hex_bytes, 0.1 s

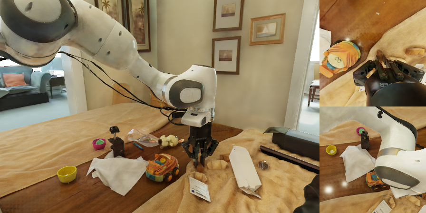R 137 393 641, 0 100 0, 98 0 21, 21. Camera 417, 0 27 96, 100 1 0

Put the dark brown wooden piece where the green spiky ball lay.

805806799800800800FFF
